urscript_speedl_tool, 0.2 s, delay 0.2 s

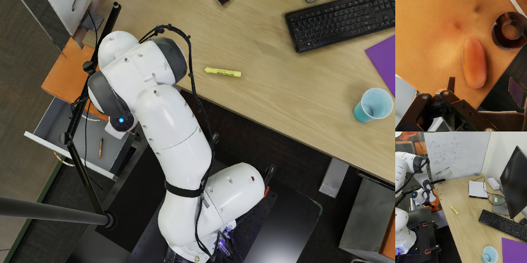R -240 1546 440, -7 92 39, 98 0 18, 73. Camera 2156, 0 98 22, 100 0 0

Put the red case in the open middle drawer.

speedl(in_tool([-0.012, -0.001, 0.077, 0.01, 0.00, 0.00]), a=5)
rq_move(58)
